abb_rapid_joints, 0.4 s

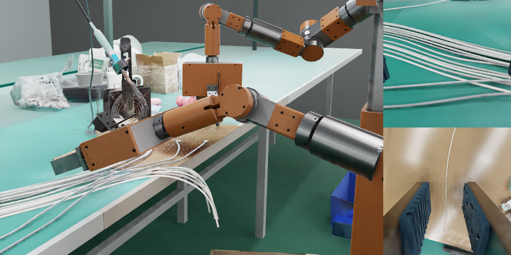R joints 145 -79 -128 -70 39 110 -83, 487 -215 20, 0 0 -100, 90 43 0, 24. L joints -65 -88 102 -129 22 39 -18, 462 404 90, 92 2 -39, 2 -100 -2, 88. Camera -42 1061 338, 41 -88 -24, -91 -42 0
T_ROB_R: MoveAbsJ [144.7,-78.8,-128.2,-70.1,39.2,110.0,-83.2], vmax, fine, tool0;
T_ROB_R: g_MoveTo 24.0;
T_ROB_L: MoveAbsJ [-65.0,-88.0,101.9,-128.5,21.8,38.7,-18.3], vmax, fine, tool0;
T_ROB_L: g_MoveTo 88.0;

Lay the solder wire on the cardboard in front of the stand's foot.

T_ROB_R: MoveAbsJ [144.3,-78.9,-128.4,-69.7,39.0,109.3,-83.4], vmax, fine, tool0;
T_ROB_R: g_MoveTo 24.2;
